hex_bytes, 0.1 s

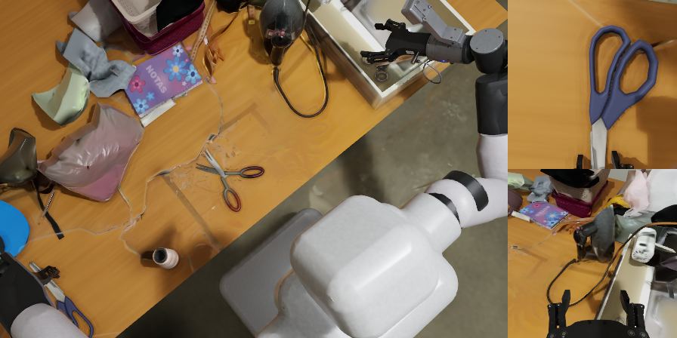R 279 978 565, -71 57 41, 48 -3 88, 70. L -518 1228 23, 0 100 1, -68 0 -73, 40. Camera 1241, 0 97 25, 100 0 0

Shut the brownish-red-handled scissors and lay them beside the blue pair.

8008008008008008000007F17EE7FB8087F98025A0
